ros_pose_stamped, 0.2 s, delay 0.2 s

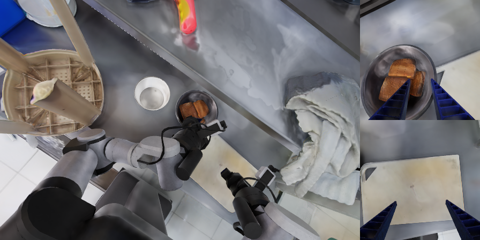R 311 -177 135, 40 -6 -91, -17 -99 -1, 94. L 414 28 111, 73 -22 -65, -42 -89 -17, 40. Camera 213 147 760, 24 -5 -97, 56 -81 18
right_pose: {position: {x: 0.3114, y: -0.1773, z: 0.1353}, orientation: {x: 0.974, y: -0.085, z: 0.209, w: 0.014}}
right_gripper: {position: 0.0941}
left_pose: {position: {x: 0.4144, y: 0.0279, z: 0.1107}, orientation: {x: 0.878, y: -0.231, z: 0.418, w: 0.015}}
left_gripper: {position: 0.0395}

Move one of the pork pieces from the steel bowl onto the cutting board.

right_pose: {position: {x: 0.3111, y: -0.1772, z: 0.1351}, orientation: {x: 0.974, y: -0.086, z: 0.208, w: 0.014}}
right_gripper: {position: 0.0934}
left_pose: {position: {x: 0.4147, y: 0.0131, z: 0.1073}, orientation: {x: 0.873, y: -0.255, z: 0.415, w: 0.021}}
left_gripper: {position: 0.0387}
